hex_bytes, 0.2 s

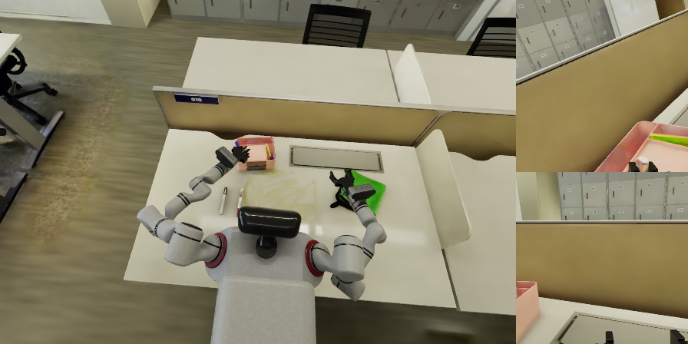R 390 1043 591, -22 27 94, 97 0 22, 63. L -33 1057 723, 55 31 77, 70 33 -63, 12. Camera 1203, 2 87 49, 100 -2 0

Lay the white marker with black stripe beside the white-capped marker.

8008008008008008000009B680278C8017FE7FDFFF
